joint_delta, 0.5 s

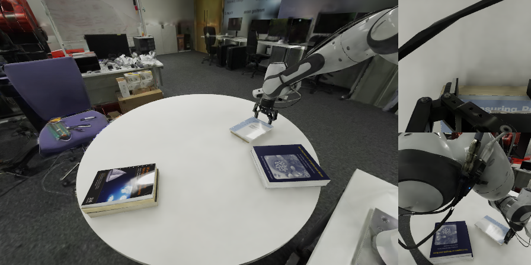R joints -49 59 25 -81 -27 134 -104, 625 -347 18, 1 2 -100, -100 4 -1, 87. Camera 228 464 562, 63 -50 -60, -64 -77 -3

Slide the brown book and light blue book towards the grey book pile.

R522470504434493532550501
